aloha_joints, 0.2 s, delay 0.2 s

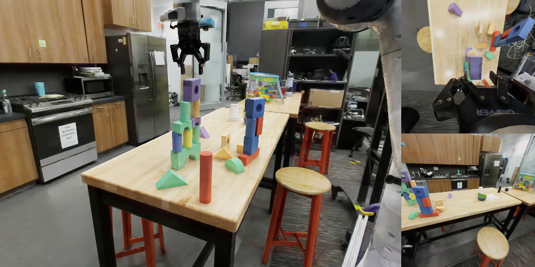R joints -3 17 3 -68 -9 87 -108, 646 -49 364, 1 -14 -99, -96 -28 3, 67. Camera 88 582 399, 60 -74 -30, -77 -63 1
[-0.051, 0.300, 0.044, -1.194, -0.151, 1.518, -1.878, 0.76]

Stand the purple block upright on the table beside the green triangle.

[-0.054, 0.290, 0.039, -1.224, -0.141, 1.564, -1.880, 0.75]
